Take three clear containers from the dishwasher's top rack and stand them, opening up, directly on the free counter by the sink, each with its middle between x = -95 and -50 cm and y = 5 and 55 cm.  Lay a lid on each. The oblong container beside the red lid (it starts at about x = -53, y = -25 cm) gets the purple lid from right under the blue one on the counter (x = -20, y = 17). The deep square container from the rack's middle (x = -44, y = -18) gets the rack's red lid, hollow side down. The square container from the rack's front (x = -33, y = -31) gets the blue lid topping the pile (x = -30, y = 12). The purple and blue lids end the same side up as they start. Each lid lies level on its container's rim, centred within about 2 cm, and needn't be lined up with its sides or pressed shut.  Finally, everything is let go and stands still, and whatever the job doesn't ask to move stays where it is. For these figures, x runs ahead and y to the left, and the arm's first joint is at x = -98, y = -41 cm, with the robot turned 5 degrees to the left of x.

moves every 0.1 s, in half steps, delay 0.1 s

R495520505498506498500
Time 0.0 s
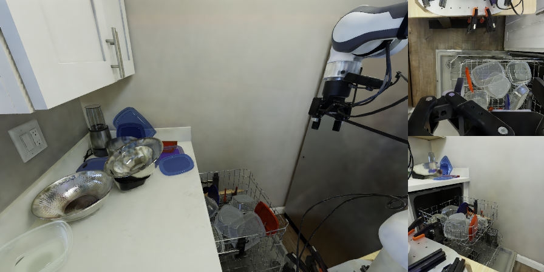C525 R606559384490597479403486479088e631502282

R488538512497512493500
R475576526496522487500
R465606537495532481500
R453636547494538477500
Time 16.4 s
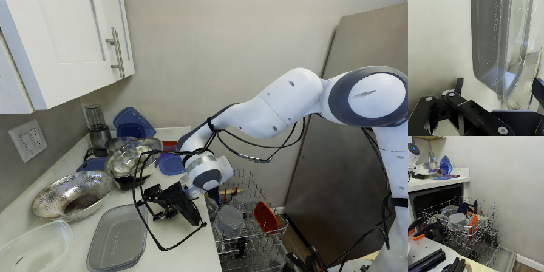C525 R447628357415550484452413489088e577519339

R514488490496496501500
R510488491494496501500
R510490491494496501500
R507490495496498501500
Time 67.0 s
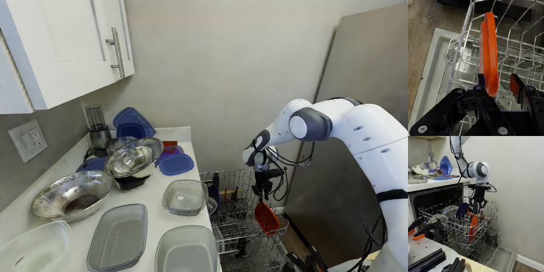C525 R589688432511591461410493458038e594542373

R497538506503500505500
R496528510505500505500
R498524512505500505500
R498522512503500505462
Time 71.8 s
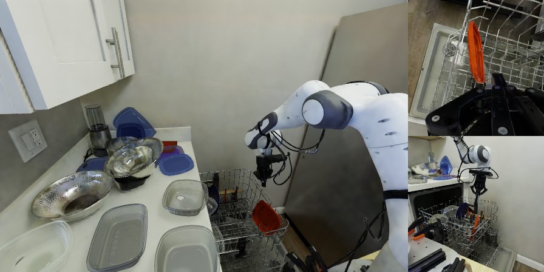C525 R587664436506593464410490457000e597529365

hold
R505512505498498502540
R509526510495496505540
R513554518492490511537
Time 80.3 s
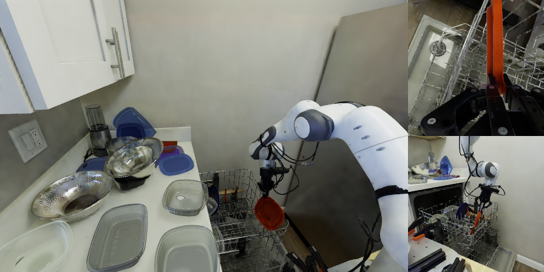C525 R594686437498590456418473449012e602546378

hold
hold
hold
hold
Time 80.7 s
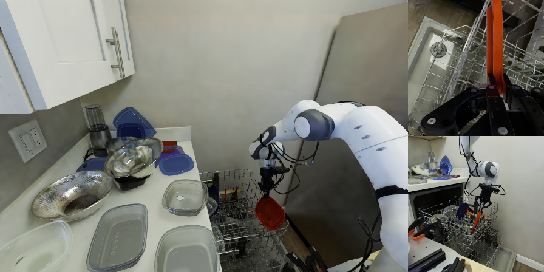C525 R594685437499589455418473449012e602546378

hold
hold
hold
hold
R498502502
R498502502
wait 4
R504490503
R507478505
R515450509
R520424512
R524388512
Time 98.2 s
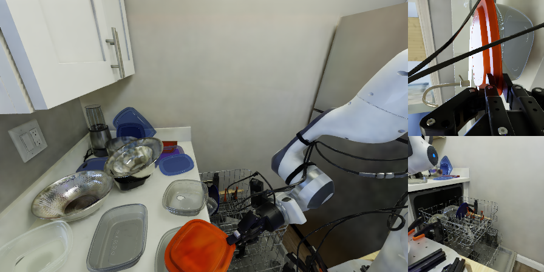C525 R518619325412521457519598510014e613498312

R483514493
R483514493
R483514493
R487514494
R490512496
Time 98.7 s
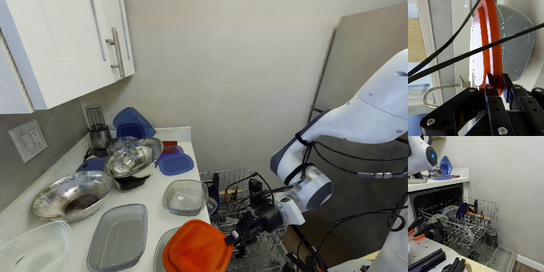C525 R517619324412521457519598509014e613498313

R496512497
R502510498
R504510499
R506508499
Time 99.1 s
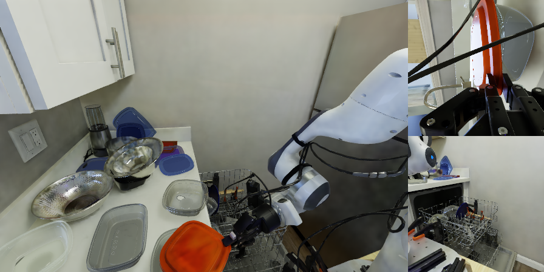C525 R516620324412520457519598508014e611499314

R506508499
R506508499
R506498499499500504490
R506488499497500508490
R504470499491500515490
R504452499488500520490
R490446498488500522490
R478446500488498522490
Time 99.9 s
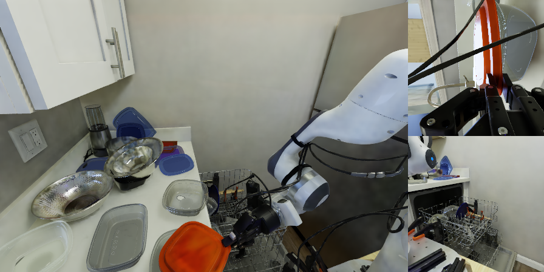C525 R515618323412517456516599505013e610499315

R464456500493496517490
R454464498493496515490
R458476497496496511490
R468488497496496511490
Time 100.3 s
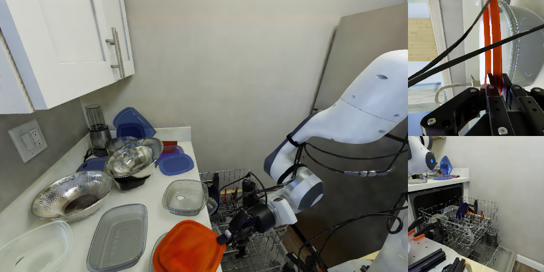C525 R511616323412512454512599503012e608499318

R482492499496498510490
R491492505496500510490
R497488506498502510490
R501486504500502510490
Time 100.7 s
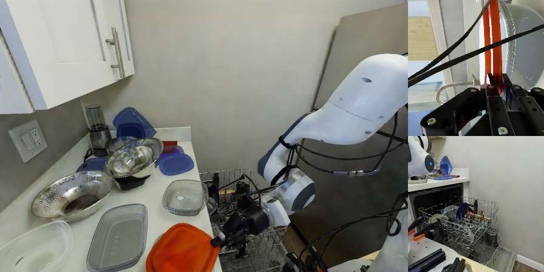C525 R507617322413511452512599502012e604501321

R503484505500502510490
R503484505501502508490
R503482505501502508490
R503482507501502508490
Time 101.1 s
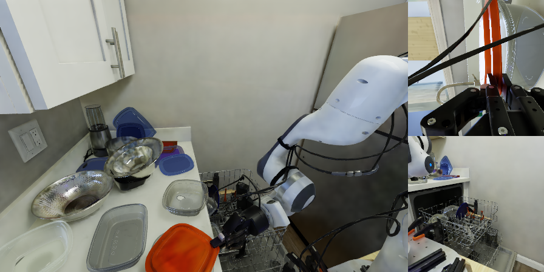C525 R507617322413510452511599501012e604501321

R503482505501502508490
R503482505499502508490
R503484507499502506490
R505488507
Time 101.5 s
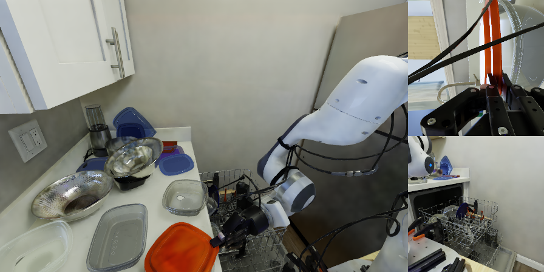C525 R507616322412509452509600502012e604501322

R505494505
R506496501
R504498499
R502498498
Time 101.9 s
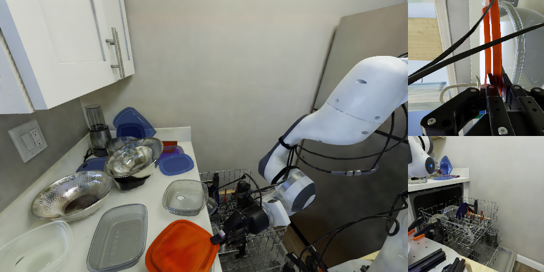C525 R507616323412507453507600501012e604501322

hold
hold
hold
hold
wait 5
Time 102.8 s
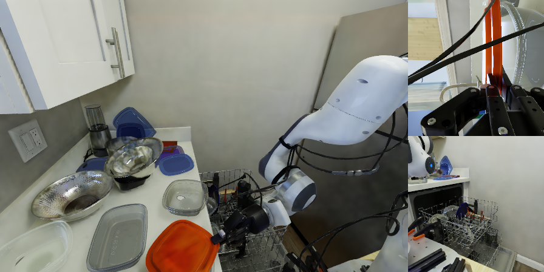C525 R507615323412507453507600502012e604501322

hold
hold
R498500498501498496490
R494498497501498492490
R489494494504498487490
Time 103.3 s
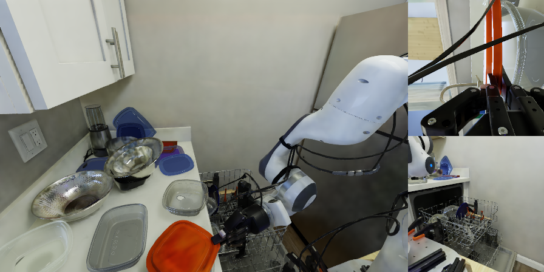C525 R507615323412507453507600502011e605501321

R483494491506498479490
R482492489506498479490
R482496489506500479490
R485502491505500485490
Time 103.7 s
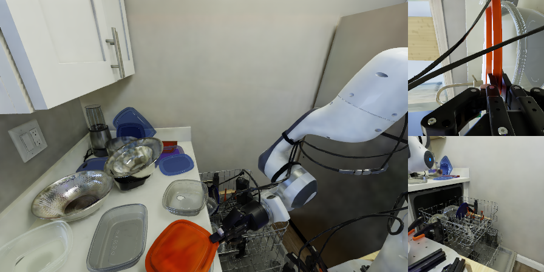C525 R506613322413513453512599505011e608499317

R489508494502502488490
R493512495500502490490
R493514495497502491490
R493516495497502491524
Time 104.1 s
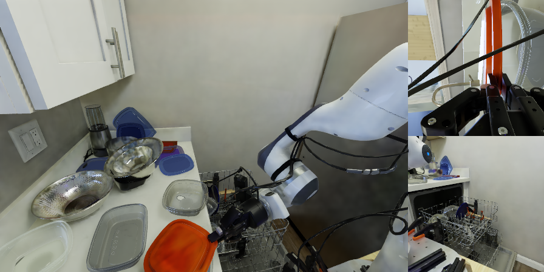C525 R505612322414516452515599507011e610498313

R493516495497502491524
R495514495499502494523
R492504497498502498515
R494500501498502500506
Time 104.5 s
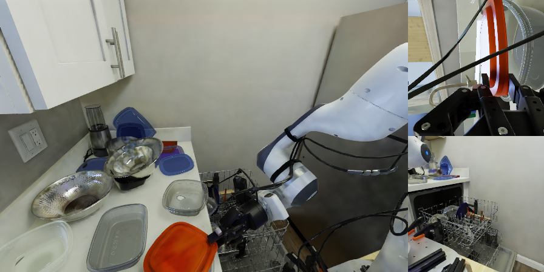C525 R505614321414519453519598506032e610498313

R495498503
R497498504
hold
hold
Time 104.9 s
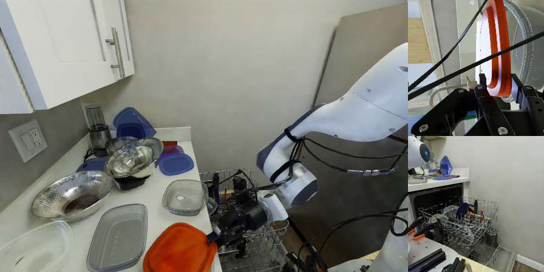C525 R505614321414520454519598506035e610498312

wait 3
R498500502505500497500
R498500502508498489500
R496502499516498478500
R497498493521496471500
R500494490526496466500
R508494489526494466500
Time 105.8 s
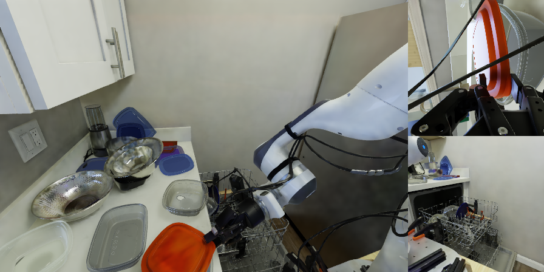C525 R503615322416530455528595511035e612498309

R521492495520496475500
R532492501513496486500
R537502506507498493500
R539516507505498495500
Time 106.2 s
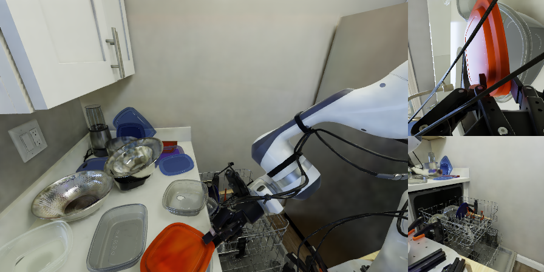C525 R504614321420543457538590520035e618498302

R535526506
R529532507
R525530508
R519530507
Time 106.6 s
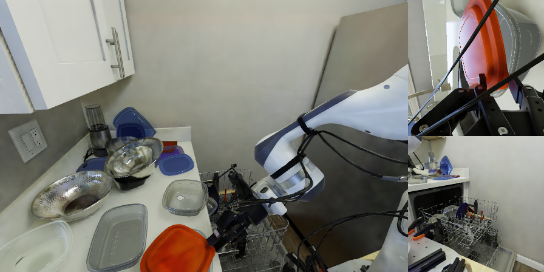C525 R507616321421545458541589519035e619498301

R515524509
R513518508506496501500
R511514508506498503500
R510510510506498503500
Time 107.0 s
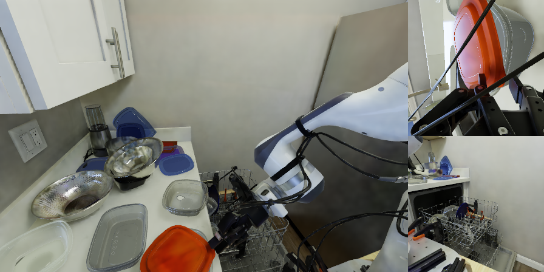C525 R507618321422545458541589519035e618498302

R510510510
R510510510
R509510508
R506506503
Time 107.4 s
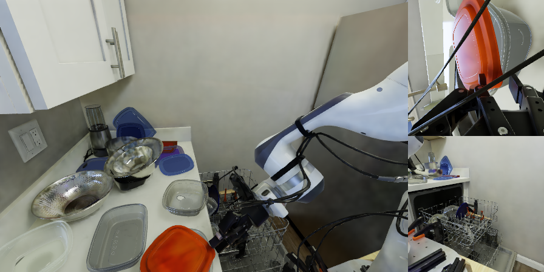C525 R508619322421546458541589521035e618498303

hold
hold
R501496496
R500496498
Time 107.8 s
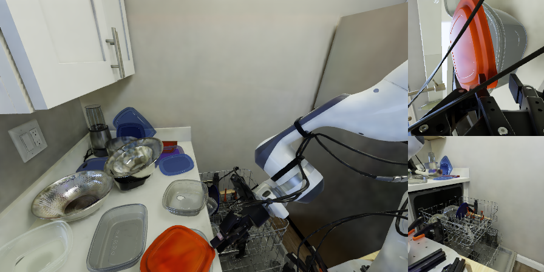C525 R509620323422546458540589522035e617498303

R500496498
R500496498
hold
hold
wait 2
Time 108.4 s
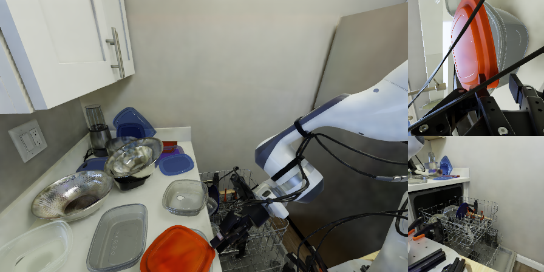C525 R509620323421545458540589522035e617498303

R516492511
R530486523500498500500
R546474551513484506500
R555464572524472514500
R547460595541456523500
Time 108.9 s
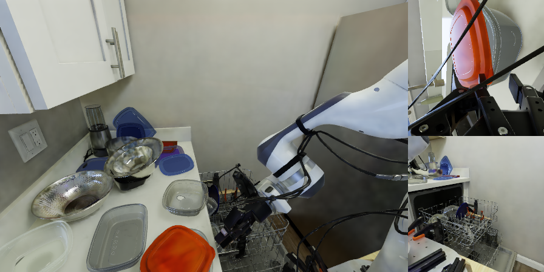C525 R513619327423546455537589526035e618497304

R532462609552446529500
R509470625560438531500
R491480636562436529500
R470492649565434525500
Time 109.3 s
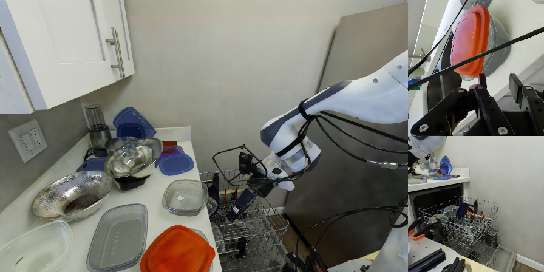C525 R521612342430548448514581556035e619498307

R457502657565432523500
R443508665566432519500
R434510671566430517500
R425514676567430513500
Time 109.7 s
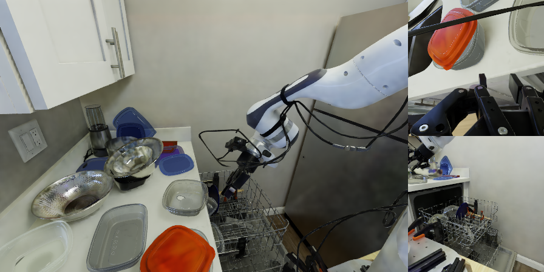C525 R518610364442561446484556581035e612499319

R419514677567430511500
R413516678568430506500
R405518676568430504500
R398520671569430498500
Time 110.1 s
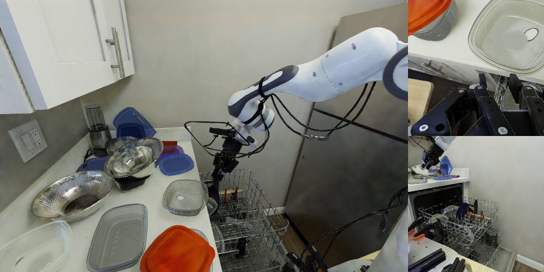C525 R513611389457577452452525584035e602505333

R388522666570430494500
R386524657571430490500
R385524649569430485500
R389526639568430481500
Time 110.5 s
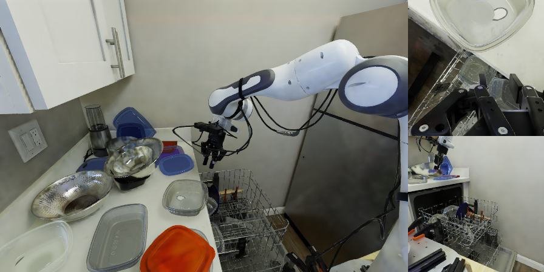C525 R504614412477592470425502566035e592513343

R392526632567432479500
R399524615559438478500
R406522600553444477500
R413520581537460486500
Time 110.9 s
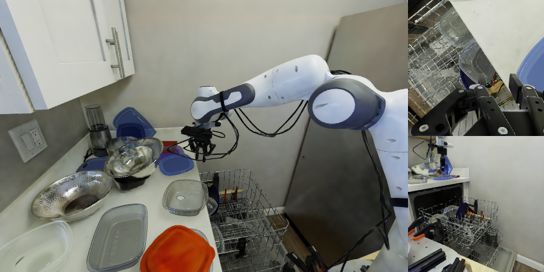C525 R496618430496600496408498538035e581523348

R420518565523474494500
R434510543514486500500
R449502526508492501500
R456496509506494503500
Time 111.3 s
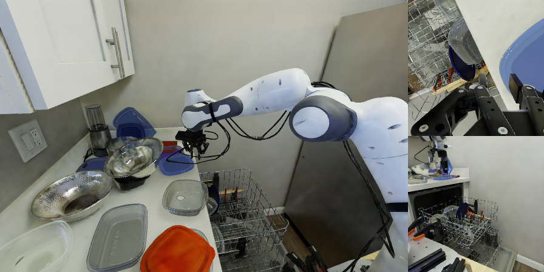C525 R491621439502600507404500527035e574531351

R458492499504494503500
R461490493504494503500
R463492492504494503500
R467496490
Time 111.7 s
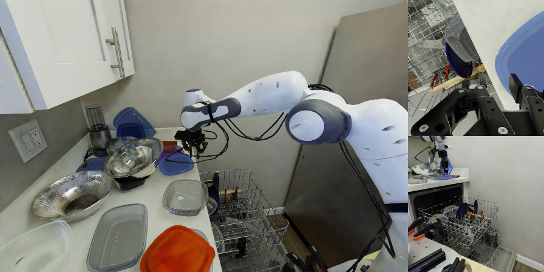C525 R489621441501600508403499526035e573533352

R479500494
R490502498
hold
R503500505
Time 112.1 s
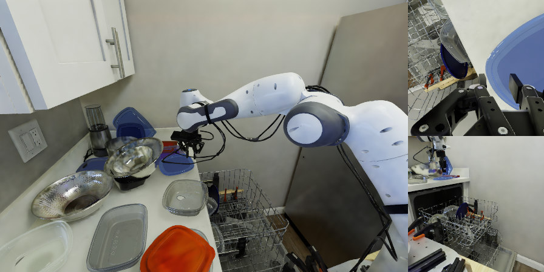C525 R485620439501600509403498524035e571534351

R504498503
hold
hold
hold
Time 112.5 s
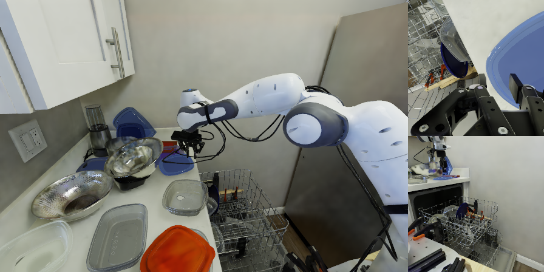C525 R485620440501600510403498524035e571534352

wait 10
R500512498
R502526498
R504550503
R503570507
R498578512
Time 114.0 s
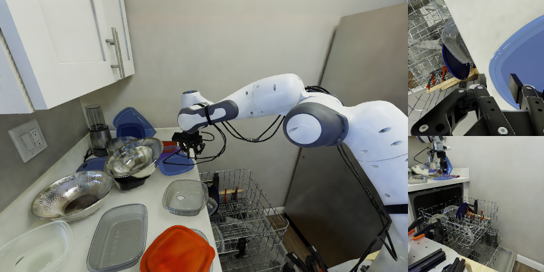C525 R486623439502600509403499524035e571535352

R496580513
R492568513
R490554512
R490538510
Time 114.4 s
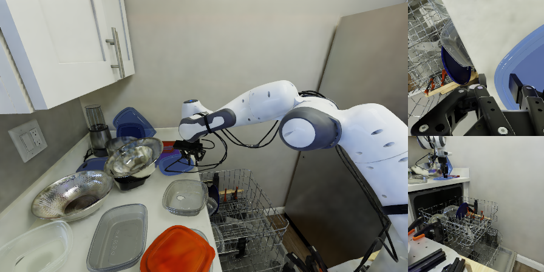C525 R487633440502600508403500524035e570538354

R490528510
R490518509
R490512509
R490510509
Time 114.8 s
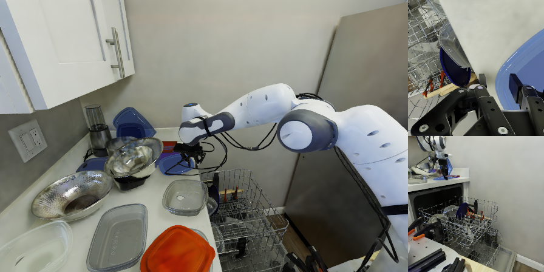C525 R487636440502600508403500524035e570539354

R490510509
R490510509501500504465
R490510509501500504465
R493510507501500504468
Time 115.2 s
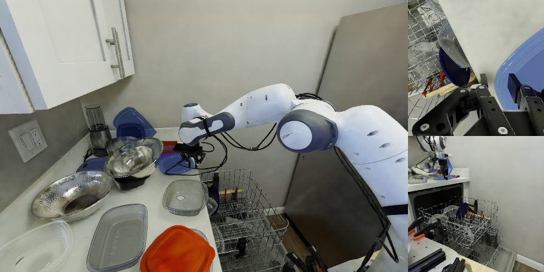C525 R487637441502600508403500524027e570539354

R493508503499500504477
R496506501500500502486
R498504500500500500490
R498504500500500500490
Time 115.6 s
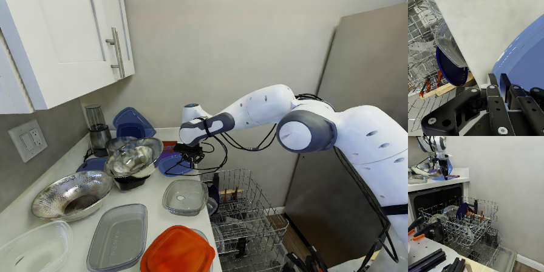C525 R486637441500600509403498524010e570540354

R498504500500500500490
R498504500
R498504500
R498504500
R500504500
R500504500
R500504500
R500504498
R500504498
R500504498
R500504498
hold
R500504498
R515492493
R533482485
R566458471
R601434454
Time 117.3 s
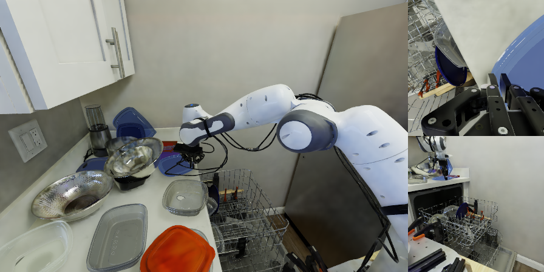C525 R486637441499600509403497524010e570538354

R630406427497500495490
R645380401497500493490
R629376362495500493490
R610386332495498491490
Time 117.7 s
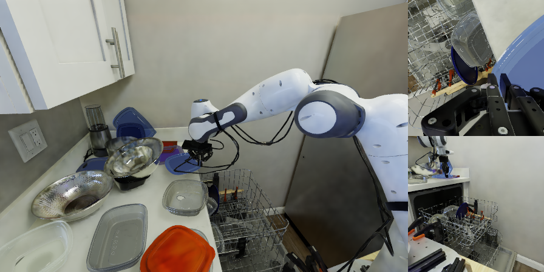C525 R498629435500600508403498524010e578526348

R576416304493498491490
R548442289493500491490
R532468286493504491490
R525484293491506490490
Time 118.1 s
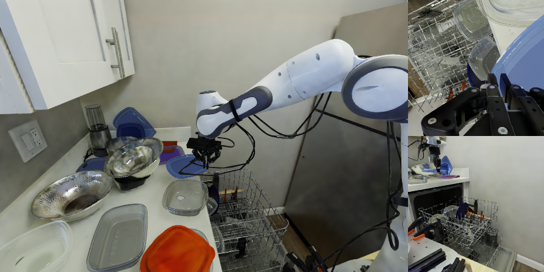C525 R504618411501600504402500521010e588511335

R529492316493508491490
R532494339493508493490
R531490379497508495490
R529486412499508496490
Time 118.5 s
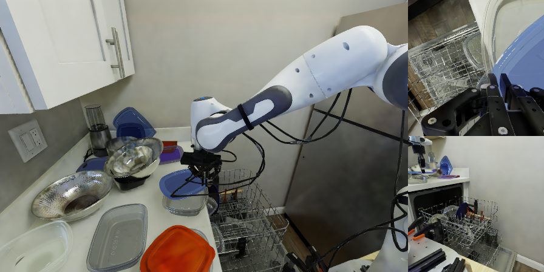C525 R503620384505600499402505520010e592506326

R527482450500508498490
R525480474502508498490
R523480486502508500490
R520480491502508500490
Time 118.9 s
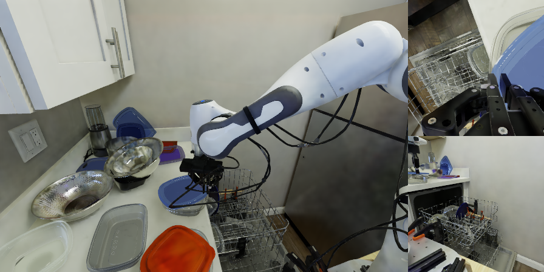C525 R504620377506600498402506520010e594504323

R520480491502508500490
R519480493504508501490
R517482493502508500490
R515486494
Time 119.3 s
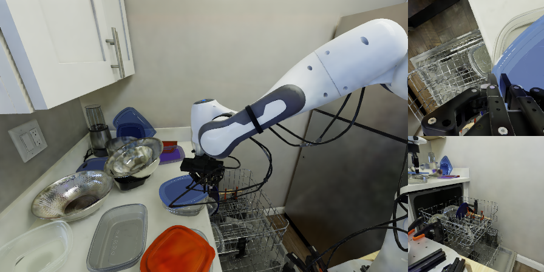C525 R505619376505600498403506522010e596503322

R509492497
R504500499
hold
R498506502
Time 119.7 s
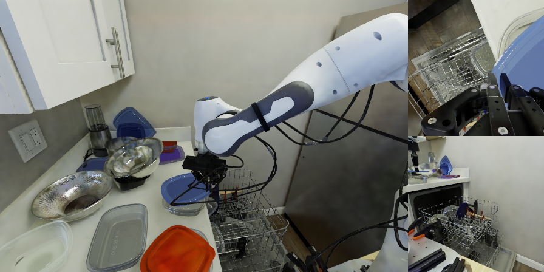C525 R507617375505600498403505524010e598502321

R496504501
R495504503
R495504503
R495504503
R495502503
R495502503
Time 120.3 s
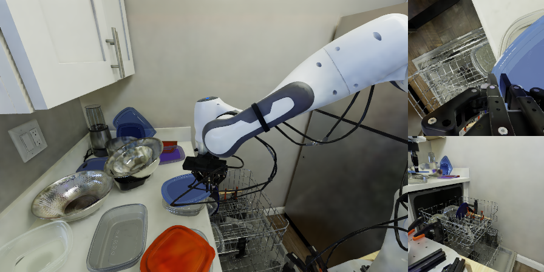C525 R507618375505600498403506524010e598502321

R495500503
R495500503
R495498503
hold
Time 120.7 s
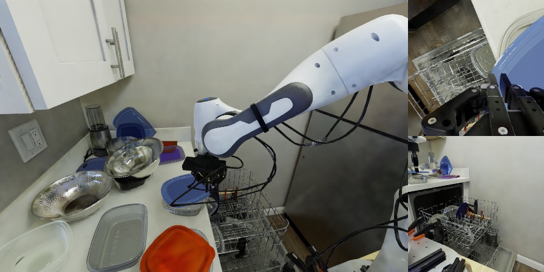C525 R506618375505600498403506524010e598503321

hold
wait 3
R504508501
R506516501
R506524501
